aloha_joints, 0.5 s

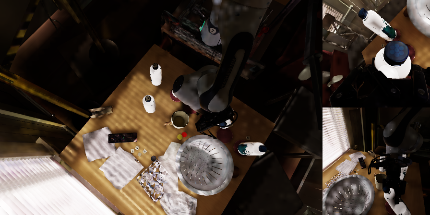R joints 21 17 -4 -133 74 126 93, 439 296 204, -13 76 -63, 66 -41 -63, 61. Camera 707 116 1009, -19 -14 -97, -56 83 -1
[0.361, 0.301, -0.072, -2.325, 1.289, 2.194, 1.623, 0.69]

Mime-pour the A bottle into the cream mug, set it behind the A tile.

[0.527, 0.242, 0.071, -2.385, 1.917, 2.631, 0.885, 0.24]
